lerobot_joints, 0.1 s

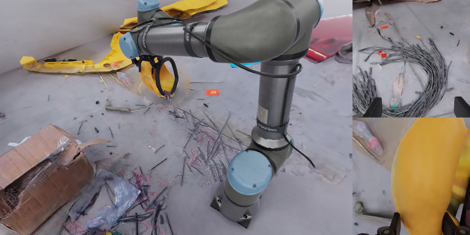R joints -100 -103 -99 -58 91 50, 575 -616 197, 19 -5 -98, -86 -50 -14, 53. L joints -46 -53 -109 -85 71 41, 378 433 435, 52 0 -86, -2 -100 -2, 87. Camera -16 7 795, 39 -56 -73, -83 -56 -1
{"right_j1.pos": -100.3, "right_j2.pos": -102.6, "right_j3.pos": -98.6, "right_j4.pos": -57.9, "right_j5.pos": 90.9, "right_j6.pos": 50.2, "right_grip.pos": 61, "left_j1.pos": -46.5, "left_j2.pos": -53.0, "left_j3.pos": -108.9, "left_j4.pos": -84.7, "left_j5.pos": 71.0, "left_j6.pos": 40.5, "left_grip.pos": 100}

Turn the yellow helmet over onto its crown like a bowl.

{"right_j1.pos": -97.3, "right_j2.pos": -105.7, "right_j3.pos": -94.8, "right_j4.pos": -63.9, "right_j5.pos": 85.2, "right_j6.pos": 54.9, "right_grip.pos": 17, "left_j1.pos": -46.5, "left_j2.pos": -53.0, "left_j3.pos": -108.9, "left_j4.pos": -84.7, "left_j5.pos": 71.0, "left_j6.pos": 40.5, "left_grip.pos": 100}
